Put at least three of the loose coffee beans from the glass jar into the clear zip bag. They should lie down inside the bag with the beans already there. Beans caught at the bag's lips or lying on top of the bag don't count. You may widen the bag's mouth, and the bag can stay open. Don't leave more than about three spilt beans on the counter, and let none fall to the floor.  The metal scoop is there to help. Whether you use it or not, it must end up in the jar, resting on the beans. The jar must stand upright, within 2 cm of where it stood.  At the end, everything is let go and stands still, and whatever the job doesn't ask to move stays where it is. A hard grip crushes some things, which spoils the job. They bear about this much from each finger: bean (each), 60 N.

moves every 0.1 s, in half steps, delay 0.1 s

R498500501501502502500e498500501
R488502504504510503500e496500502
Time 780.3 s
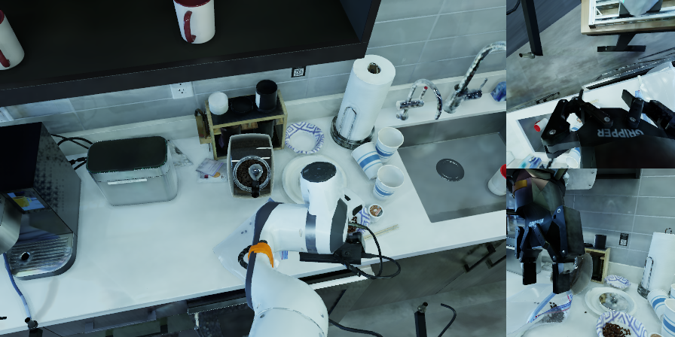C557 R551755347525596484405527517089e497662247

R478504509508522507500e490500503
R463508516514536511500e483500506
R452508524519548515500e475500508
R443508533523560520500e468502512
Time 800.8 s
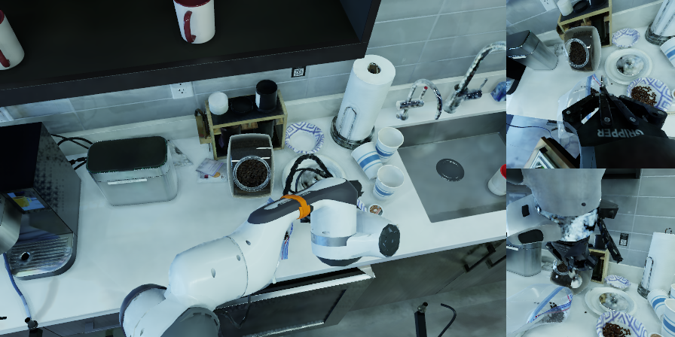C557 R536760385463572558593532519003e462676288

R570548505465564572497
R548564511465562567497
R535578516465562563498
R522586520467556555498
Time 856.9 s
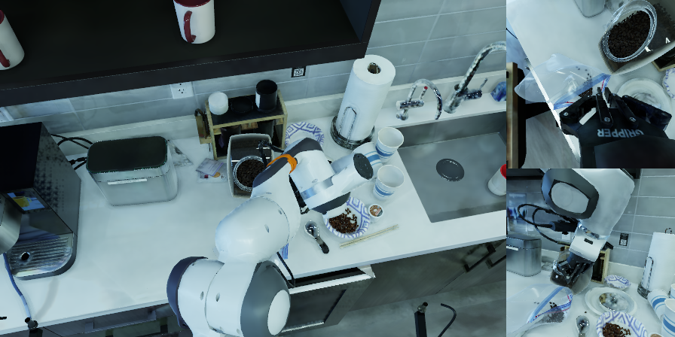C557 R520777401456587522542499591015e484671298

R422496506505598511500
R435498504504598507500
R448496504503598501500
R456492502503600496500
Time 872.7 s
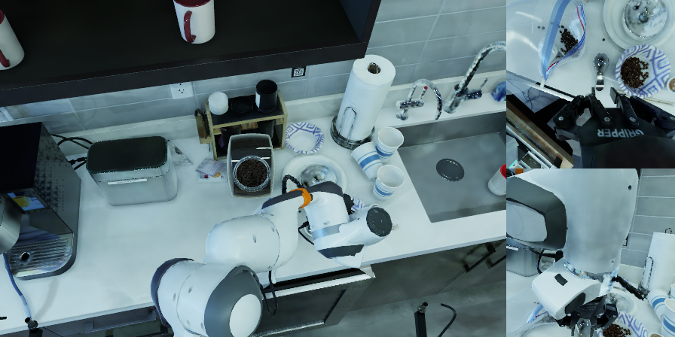C557 R554793374484595525585500552041e475675300

R497498504
R497498504
R497498504
R497498504
R497498504
R497498504
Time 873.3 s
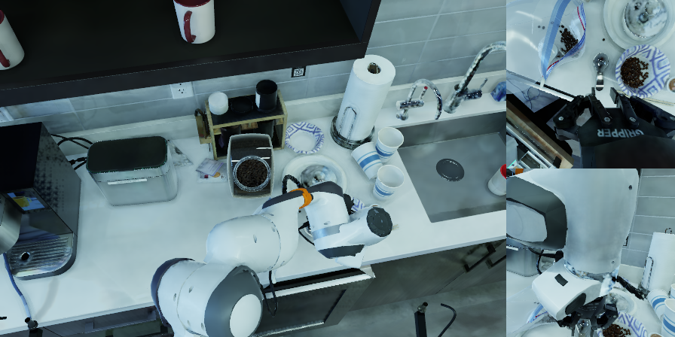C557 R554793374484595526585500552041e475674300

R497498504
hold
hold
hold
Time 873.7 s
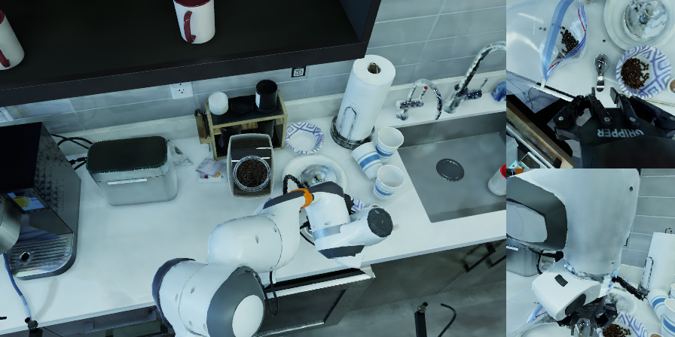C557 R553793375483595526585501552041e476674300

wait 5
R496520509499504498500
R488542522499508498500
R486560525499510498500
R488568524500510500500
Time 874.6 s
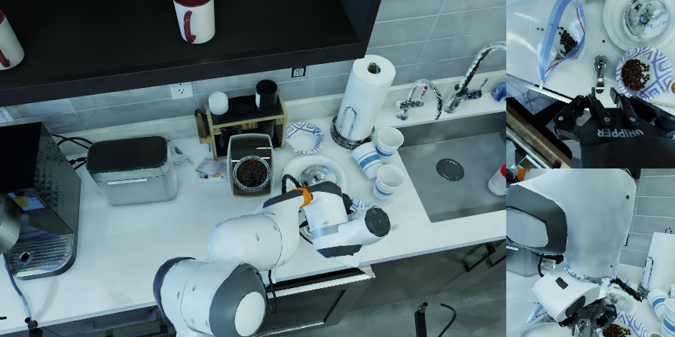C557 R553796376484595526586500552041e477675302

R495564516500508500500
R500558509500506500500
R504544504
R508536503
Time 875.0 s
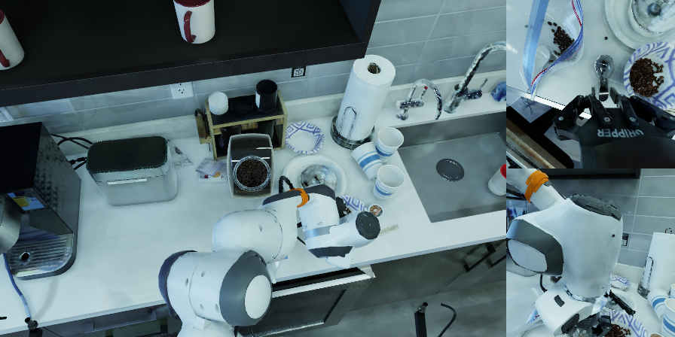C557 R550805379484595527587501549041e479677306

R508522503
R508514503
R507510501
R507508501
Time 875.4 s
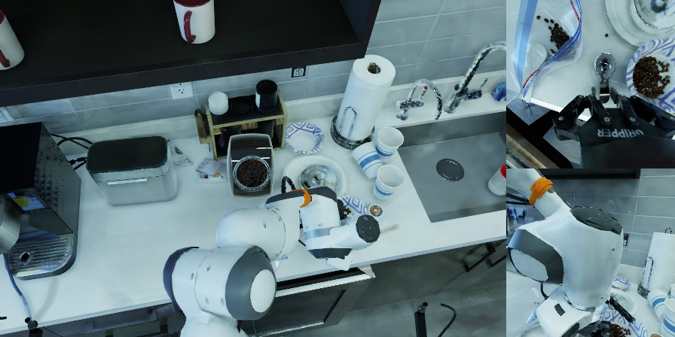C557 R550808379483595527587502549041e480678308

R506508499
R508508498
R508506498
R505506497
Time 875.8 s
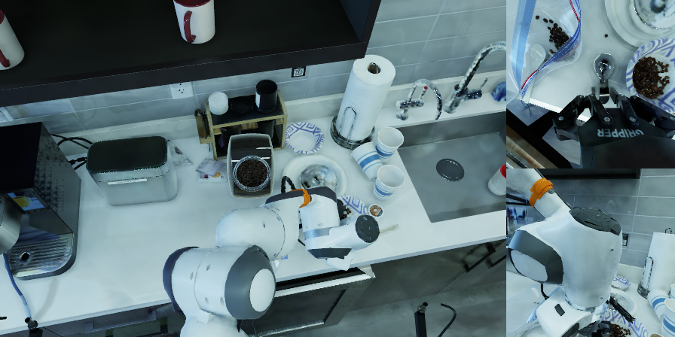C557 R551808379484595527587501548041e480678309

R504504498
hold
hold
hold
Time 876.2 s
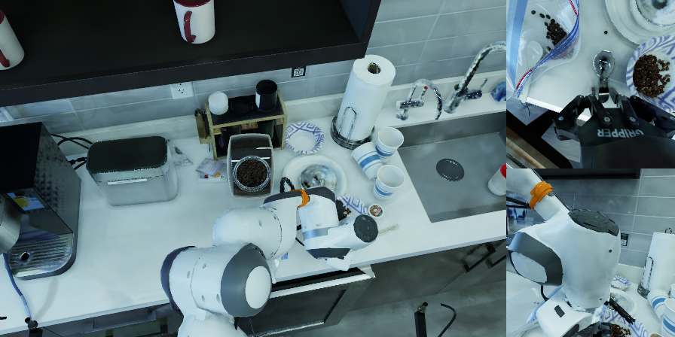C557 R551809379485595526588500548041e479679310

hold
hold
hold
R498498501501500502460
R498498501501500502460
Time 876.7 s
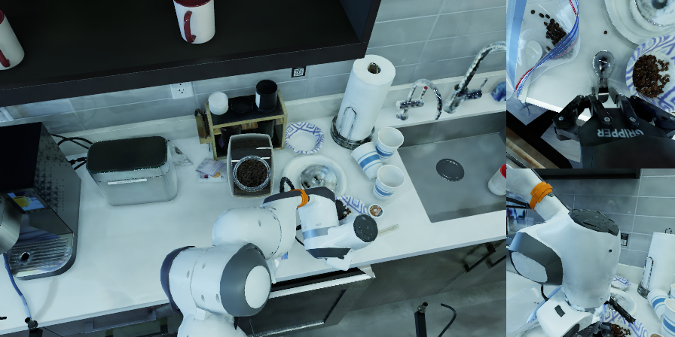C557 R552809379485595526587500548040e479679310

R498498501501500502461
R497498499501500502471
R497498499501500502475
R497498499501500502475
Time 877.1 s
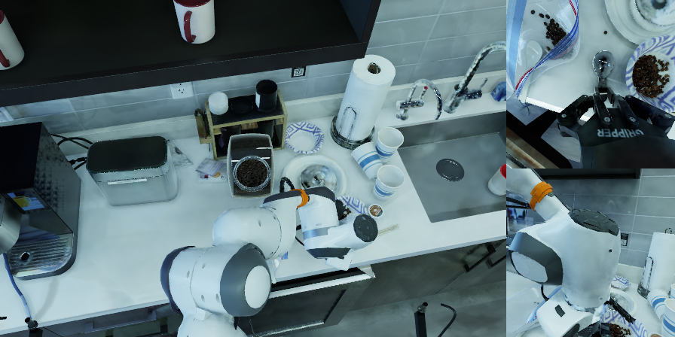C557 R552809379485595527588500548026e479679310

R497498499501500502475
hold
hold
hold
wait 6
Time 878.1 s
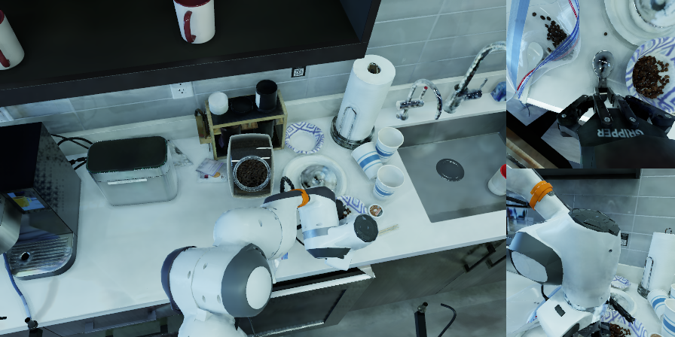C557 R551809379485595527588500548026e479679309

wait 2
R501466497
R499430498
R496392497
R488372499
R471372501496506502490
